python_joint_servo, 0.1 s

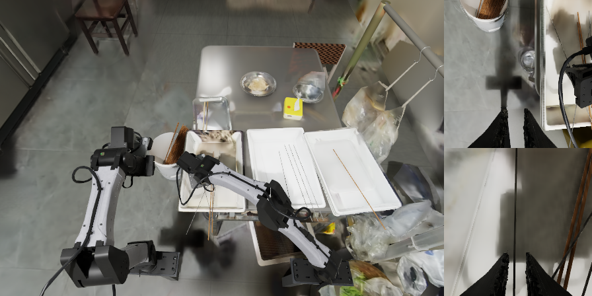R joints 58 147 134 -61 14 37, 324 145 43, 34 11 -94, 32 -95 1, 19. L joints 7 72 73 -67 11 4, 281 315 215, 40 -14 -90, -2 -99 15, 18. Camera -105 41 951, 55 3 -84, 5 -100 0
right.servo_j([1.019, 2.558, 2.335, -1.063, 0.237, 0.647])
right.gripper.move(0.019)
left.servo_j([0.124, 1.263, 1.275, -1.176, 0.193, 0.067])
left.gripper.move(0.018)

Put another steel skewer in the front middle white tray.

right.servo_j([1.018, 2.555, 2.333, -1.056, 0.235, 0.641])
left.gripper.move(0.017)
